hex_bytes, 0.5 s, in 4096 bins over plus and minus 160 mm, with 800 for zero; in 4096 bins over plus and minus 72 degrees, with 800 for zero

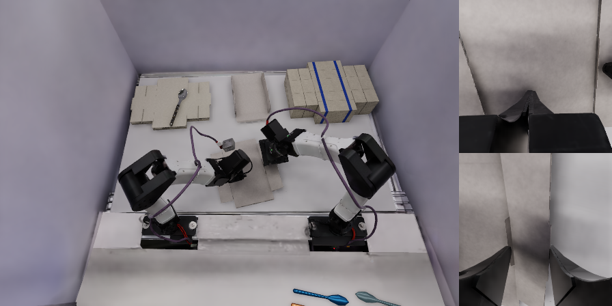R 133 934 446, -18 93 33, 97 11 22, 46. L 10 945 401, 25 80 55, 92 -37 12, 0. Camera 964, -3 88 46, 100 4 0

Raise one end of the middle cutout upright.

83C7107647C282A7E8A57806801804800800800FFF
